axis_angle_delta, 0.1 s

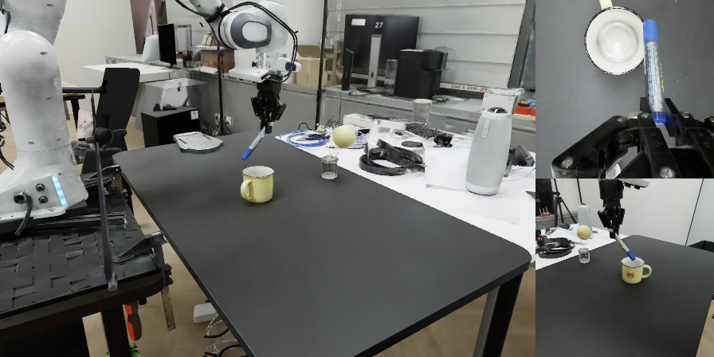R 580 -13 196, -9 0 -100, -18 98 2, 18. Camera 20 -1013 492, 46 81 -37, 87 -49 -1

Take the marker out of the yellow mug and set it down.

position: -2.7 0.4 1.1; rotation: -0.12 0.40 -0.91 13.8; gripper: 0.0
